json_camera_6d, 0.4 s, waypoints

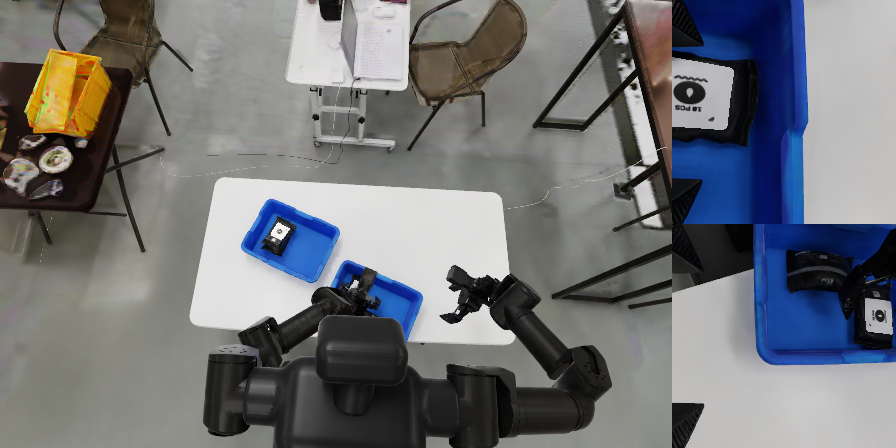R 365 272 1373, -42 33 84, 41 -76 50, 104. L 93 251 1503, 14 -5 99, 90 42 -10, 104. Camera 1507, 1 -37 -93
{"right": {"position": [0.365, 0.272, 1.373], "rotation": [-0.812, -0.554, -0.183, 0.408, -0.762, 0.503], "gripper": 0.104}, "left": {"position": [0.093, 0.251, 1.503], "rotation": [0.407, -0.908, -0.104, 0.903, 0.416, -0.103], "gripper": 0.104}}

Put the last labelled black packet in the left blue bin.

{"right": {"position": [0.365, 0.273, 1.373], "rotation": [-0.811, -0.555, -0.183, 0.408, -0.762, 0.504], "gripper": 0.104}, "left": {"position": [0.076, 0.260, 1.502], "rotation": [0.383, -0.919, -0.096, 0.909, 0.393, -0.140], "gripper": 0.104}}
